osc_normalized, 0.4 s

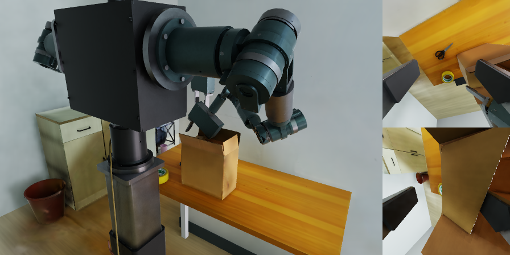R 500 110 241, -1 56 -83, 1 -83 -56, 80. L 656 182 354, -1 0 -100, -34 -94 0, 80. Base. Camera -368 -564 685, 73 59 -34, 62 -78 0

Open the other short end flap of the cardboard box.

[-0.007, 0.141, 0.274, 0.015, -0.003, 0.003, -1.00, 0.000, 0.000, 0.000, 0.000, 0.000, 0.000, -1.00, 0.000, 0.000, 0.000]
